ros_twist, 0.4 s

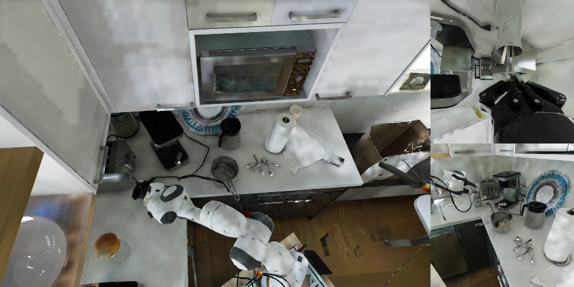R 759 391 238, 87 19 -45, -21 98 0, 5. Camera 115 309 1439, 45 -28 -85, -53 -85 0

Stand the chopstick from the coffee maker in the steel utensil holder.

twist: {linear: {x: 0.001, y: 0.000, z: 0.000}, angular: {x: 0.00, y: 0.00, z: 0.00}}
gripper: {position: 0.000}
